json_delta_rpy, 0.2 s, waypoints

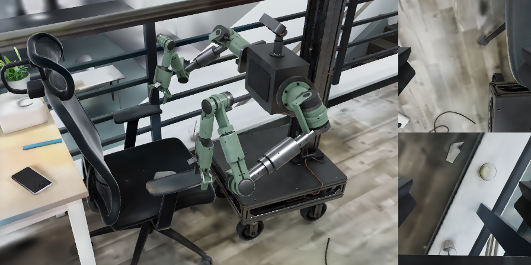R 409 -464 583, 27 -1 -96, 59 -79 17, 75. L 459 386 699, 8 -2 -100, -4 -100 2, 75. Camera 854 1477 1718, -28 -78 -56, -94 34 0

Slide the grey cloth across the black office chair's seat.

{"right": {"rotation": {"roll": 0.1, "pitch": -0.1, "yaw": 0.0}}, "left": {"position": {"x": 16.7, "y": -48.6, "z": 24.0}, "rotation": {"roll": 0.1, "pitch": -4.5, "yaw": -0.3}}}
